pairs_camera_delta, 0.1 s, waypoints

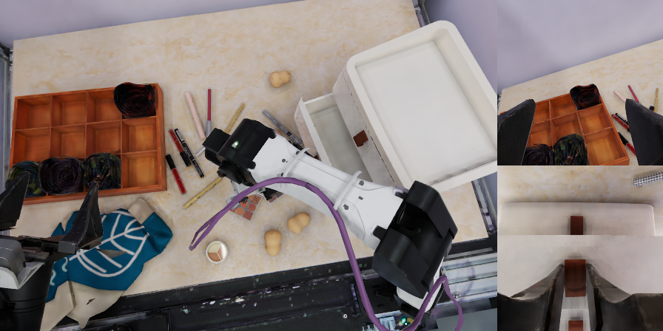R 124 0 661, 47 5 88, -35 -91 23, 20. L -272 31 452, 15 -98 10, 98 16 11, 89. Camera 764, 0 -23 -97

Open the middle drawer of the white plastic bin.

R: position x=-25 y=+12 z=-3 rotation rx=+0.4 ry=+0.4 rz=-0.8 grip=-20 | L: position x=+0 y=+0 z=+0
